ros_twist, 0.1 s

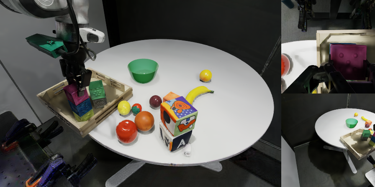R 371 -5 151, -27 0 -96, 0 100 0, 48. Camera 190 -448 487, 58 50 -65, 63 -77 -3

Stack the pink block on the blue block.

twist: {linear: {x: 0.013, y: -0.004, z: 0.007}, angular: {x: 0.00, y: 0.00, z: 0.00}}
gripper: {position: 0.016}
